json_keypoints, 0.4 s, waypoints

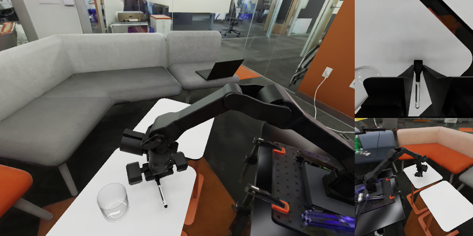R 495 106 48, 14 -12 -98, -71 -70 -2, 15. Camera 312 417 574, 29 -74 -60, -91 -40 6
{"arm": {"points": [477.3, 120.7, 165.5, 507.1, 118.5, 48.0, 482.3, 94.0, 47.4]}}

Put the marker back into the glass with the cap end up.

{"arm": {"points": [494.8, 164.8, 208.1, 556.1, 169.2, 104.5, 549.2, 150.7, 101.6]}}
